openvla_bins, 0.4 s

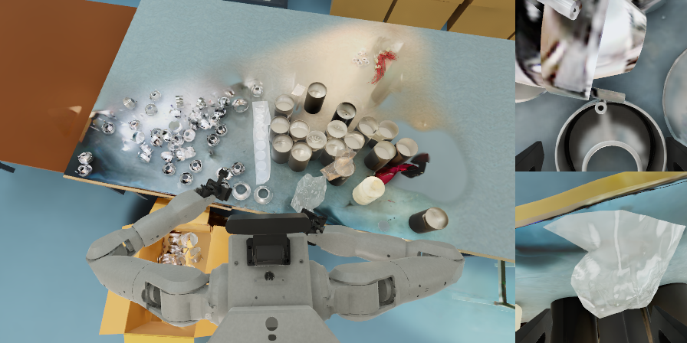R 245 198 1301, 16 -21 96, -90 -44 5, 68. L -178 84 1434, 20 -7 98, 89 42 -15, 81. Camera 1399, -2 -33 -94

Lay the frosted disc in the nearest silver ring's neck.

168 126 111 110 125 160 195 128 128 128 128 128 128 228
